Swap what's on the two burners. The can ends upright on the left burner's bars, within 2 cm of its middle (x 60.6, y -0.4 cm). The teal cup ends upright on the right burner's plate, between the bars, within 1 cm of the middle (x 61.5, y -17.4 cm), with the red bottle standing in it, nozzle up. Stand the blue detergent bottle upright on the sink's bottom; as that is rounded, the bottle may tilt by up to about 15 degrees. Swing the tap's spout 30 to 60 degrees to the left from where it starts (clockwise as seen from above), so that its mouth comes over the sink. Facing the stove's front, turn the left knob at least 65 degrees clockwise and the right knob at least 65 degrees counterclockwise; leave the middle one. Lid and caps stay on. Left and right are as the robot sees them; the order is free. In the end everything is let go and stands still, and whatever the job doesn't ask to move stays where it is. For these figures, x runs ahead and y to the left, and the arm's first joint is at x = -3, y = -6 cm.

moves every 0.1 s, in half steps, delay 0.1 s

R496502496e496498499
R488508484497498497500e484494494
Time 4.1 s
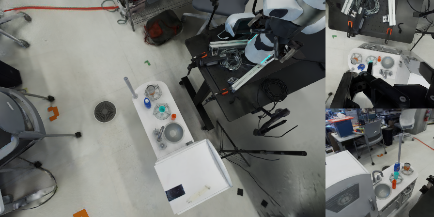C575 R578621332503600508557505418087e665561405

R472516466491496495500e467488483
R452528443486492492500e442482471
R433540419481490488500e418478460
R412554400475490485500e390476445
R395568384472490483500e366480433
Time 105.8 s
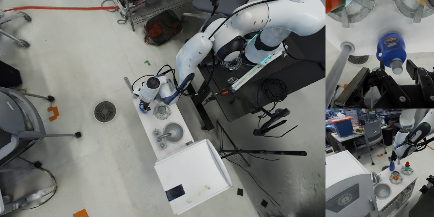C575 R464787330473596490536500407046e566656371

R497502494499500501460
R498502496499500501460
R500500497500500500466
R499500499500500500475
R500500500500500500476
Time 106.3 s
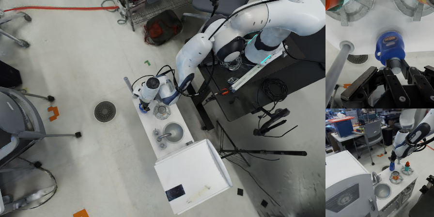C575 R463787329473596490536500407024e566657371

R500500500500500500476
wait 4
R511474497
R521446492
R541434473
R558428458
R573430450
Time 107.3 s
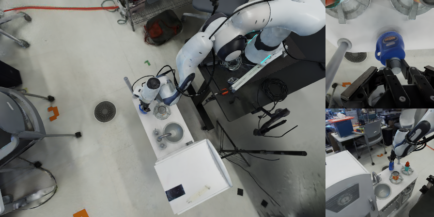C575 R464783326473596488537499407024e566653370

R584442453
R590452458503504500490
R590458464504506501490
R574464481504506501490
R574466484503506500490
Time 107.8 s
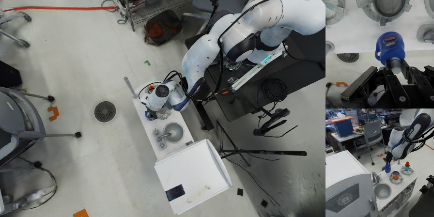C575 R477777312474596488538499408024e568641361

R577468484501506501490
R584470480501506501490
R570474486501506501490
R576476486501506501490
R579480485500506503490
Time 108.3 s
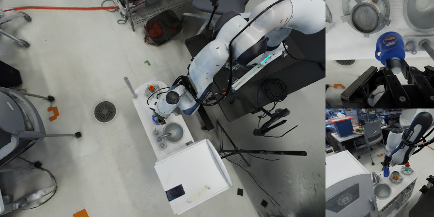C575 R490776304474596489538500408024e572634353

R586482484500506503490
R572482490500506503490
R575486490500506503490
R577490490500508503490
R583496487500508503490
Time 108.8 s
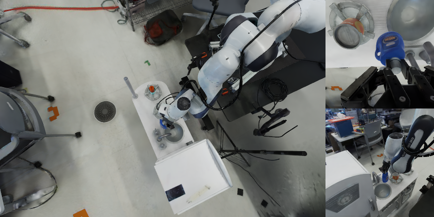C575 R503778297474596489538500408024e578631345

R569494493500506503490
R565502489500506503490
R560512485499506504490
R561522478499506504490
R547520484499506504490
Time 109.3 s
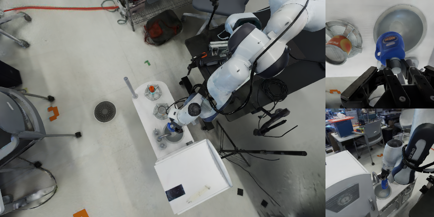C575 R517782291475596490538500407024e585632338

R533536482499506504490
R515542481497506506490
R501548479496504504490
R492536485496504504490
R483534489496504504490
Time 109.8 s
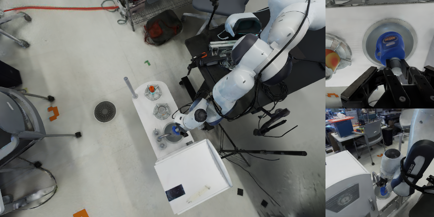C575 R525789286475596491538501407024e590638333

R476530494496506504490
R474528495496506504490
R474526498499506504490
R477522501497506503490
R479520502499506501490
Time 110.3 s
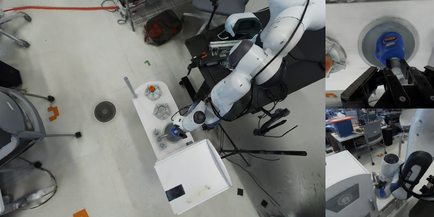C575 R524795285474596490538500407024e590645333

R480516504
R480514504
R482512505
R483508506
R485504508
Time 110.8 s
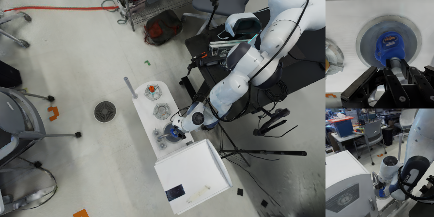C575 R522799284473596490538500407024e590649333

R488502508
R489500509
R489500509
R490498507
R493498507
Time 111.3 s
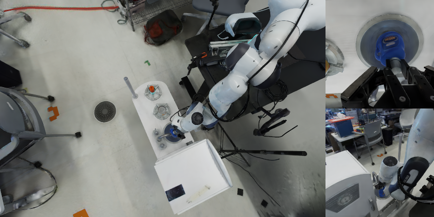C575 R521800284473596490536500407024e590651334

R496498504
R499500504
hold
hold
R499498501501500501522
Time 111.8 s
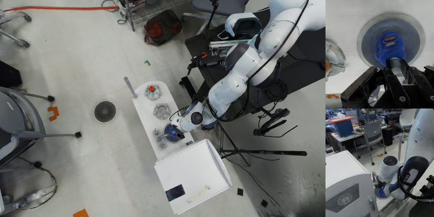C575 R521800284473596490535500406024e589651334

R499498501501498501522
R500498500501498501522
R503500500501498501515
R503500500500498500506
hold
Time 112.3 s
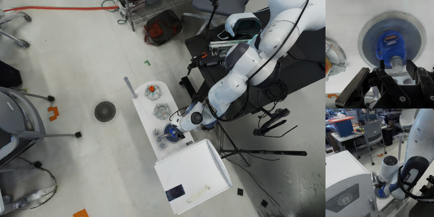C575 R520800285473596490535500406046e589651334

hold
hold
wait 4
R513464509
R526430519501498499500
R533390535504494493515
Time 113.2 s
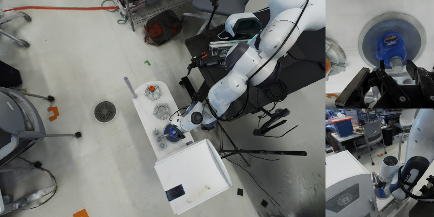C575 R521799285473596490536500407046e589649334

R537360548505490488515
R537342564508484483528
R535376557505486483519
R537378566508484480516
R532400562508482480520
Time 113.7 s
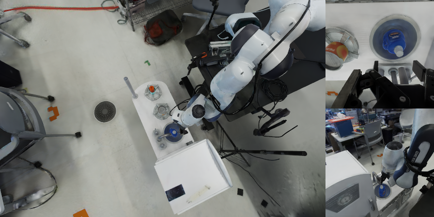C575 R522780292477597491540501408072e586628337

R528410558509482478511
R523434540505486483510
R519454523502490489500
R520474510501492493500
R521486503500494494500
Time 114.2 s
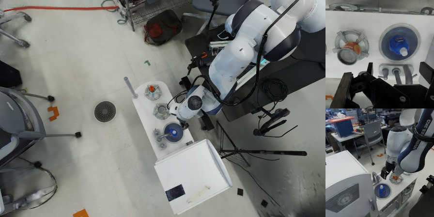C575 R523769300485599494546501411087e582614346

R520490499500494494500
R514488499500494497500
R507486501
R503488503
R500492503
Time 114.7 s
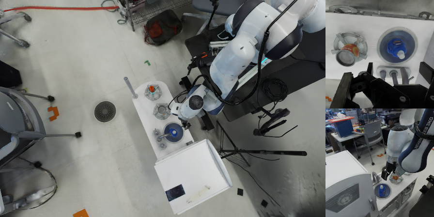C575 R526768300487599494548501412087e582613346

R499496501
hold
hold
R501504499
R500504497
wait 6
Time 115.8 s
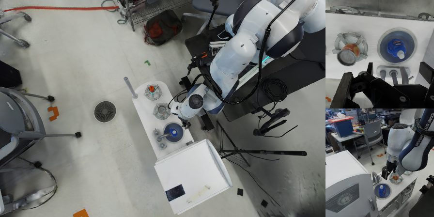C575 R526767300488599494549500413087e582612347

hold
hold
hold
hold
hold
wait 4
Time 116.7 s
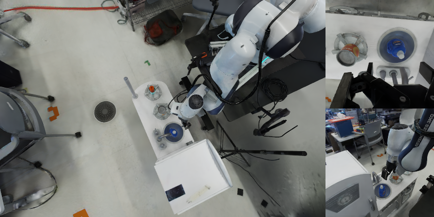C575 R526767300488599494548500412087e582612347

done
